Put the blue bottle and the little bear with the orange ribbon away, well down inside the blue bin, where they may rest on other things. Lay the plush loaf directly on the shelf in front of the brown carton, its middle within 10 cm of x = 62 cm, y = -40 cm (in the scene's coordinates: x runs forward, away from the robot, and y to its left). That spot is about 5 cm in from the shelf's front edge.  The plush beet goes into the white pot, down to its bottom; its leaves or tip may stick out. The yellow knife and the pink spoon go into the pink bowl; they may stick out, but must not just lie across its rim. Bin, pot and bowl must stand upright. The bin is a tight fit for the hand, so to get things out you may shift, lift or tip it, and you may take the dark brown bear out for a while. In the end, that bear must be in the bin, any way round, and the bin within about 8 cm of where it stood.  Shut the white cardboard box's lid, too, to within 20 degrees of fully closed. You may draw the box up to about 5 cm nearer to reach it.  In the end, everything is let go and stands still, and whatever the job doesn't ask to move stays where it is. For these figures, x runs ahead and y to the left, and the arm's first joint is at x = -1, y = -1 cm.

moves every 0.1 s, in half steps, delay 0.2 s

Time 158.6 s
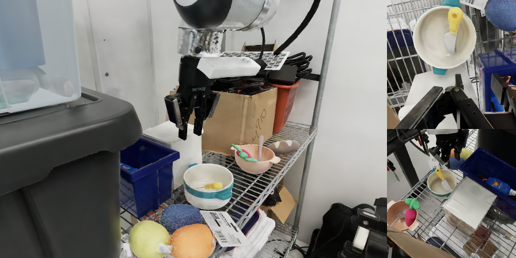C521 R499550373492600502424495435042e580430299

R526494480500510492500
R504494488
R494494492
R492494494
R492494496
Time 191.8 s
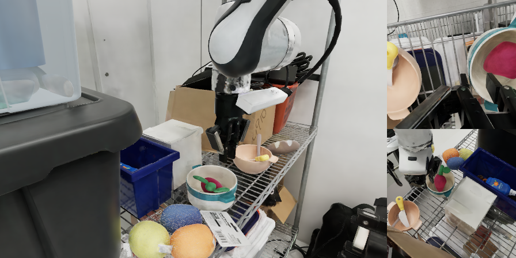C521 R520571383500600500426500433030e581437308

R496498504
R496498504
R496498504
R498500504
hold
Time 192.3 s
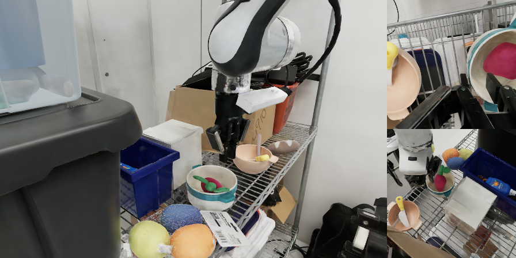C521 R520570383500600499426500433030e581437308

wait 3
R504474496
R510444490
R522404468500498500510
R532370446500496500510
R545348418500494500523
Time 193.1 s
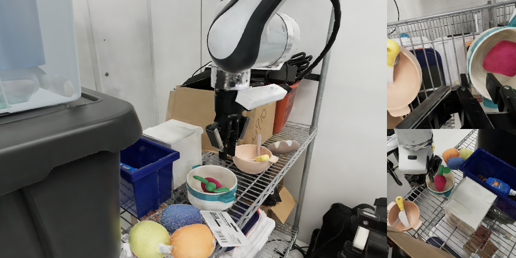C521 R520568384500600499426500433031e582435306

R555340398500494500514
R563340386500492500526
R567346382500492500516
R569354384502492500528
R567360388502492500519
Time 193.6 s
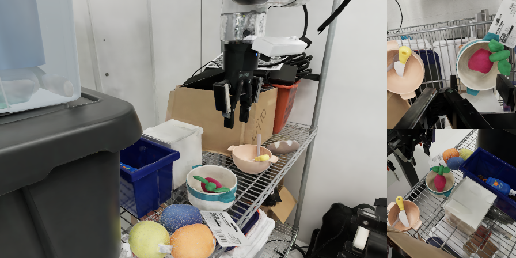C521 R524541373500600499429499430059e591419293

R559386404502494500517
R551408420502496500507
R536448444502498500506
R526480464
R518500478
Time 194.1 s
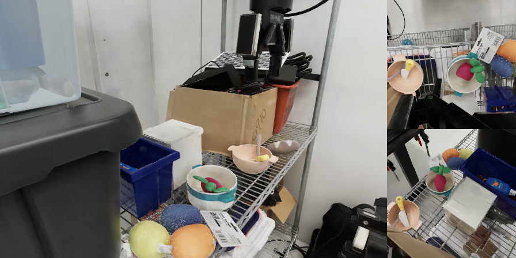C521 R531517358500600499432500426088e604406275

R512508486
R510506490
R508504494
R506500496
R504498498
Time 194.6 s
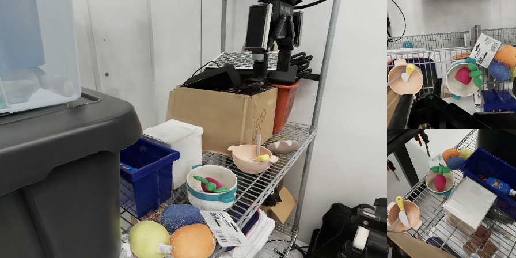C521 R533516355501600499433500426088e606405272

hold
hold
hold
hold
hold
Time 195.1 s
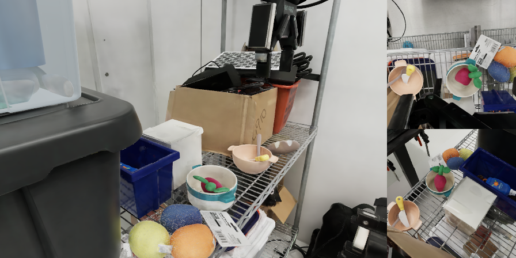C521 R534516354500600500433500426088e607404271

hold
hold
hold
hold
hold
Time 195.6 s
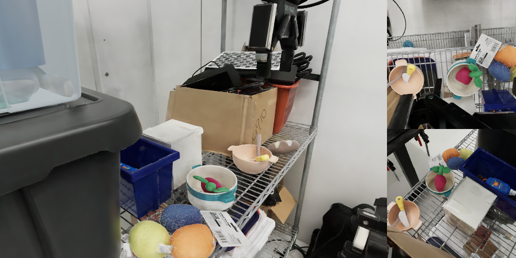C521 R534516354500600500432500426088e607404270

hold
hold
hold
hold
hold
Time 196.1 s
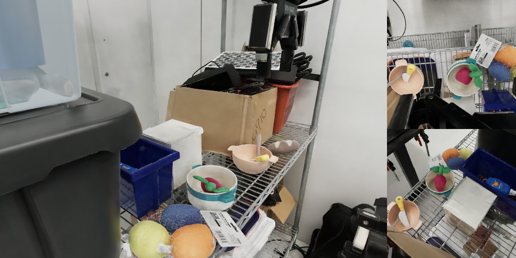C521 R534516354500600500432500426088e607404270

hold
hold
hold
hold
hold
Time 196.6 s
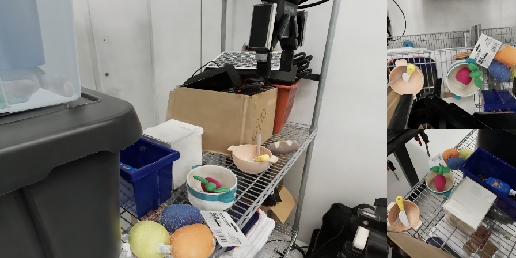C521 R534516354500600500432500426088e607404270

done
